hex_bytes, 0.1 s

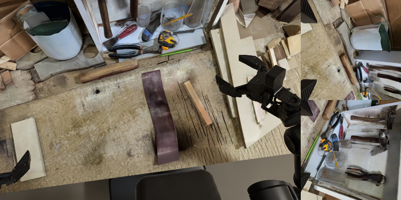R 257 768 335, -58 43 69, 76 -1 65, 108. L -427 764 62, 22 58 79, 97 -1 -26, 108. Camera 993, 0 96 26, 100 0 0

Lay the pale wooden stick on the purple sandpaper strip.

7E577C8968097DD846000800800800800800800000
